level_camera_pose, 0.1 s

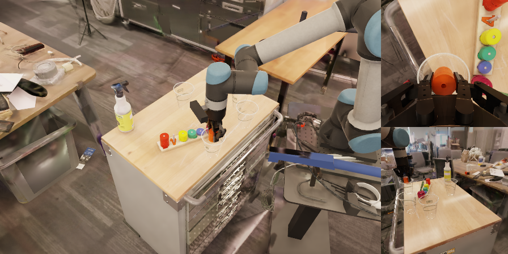R 88 847 802, 0 100 1, -42 0 91, 34. Camera 964, 0 71 70, 100 0 0
R522712450500600501458500591034

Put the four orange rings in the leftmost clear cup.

R522713450501600501458500591024
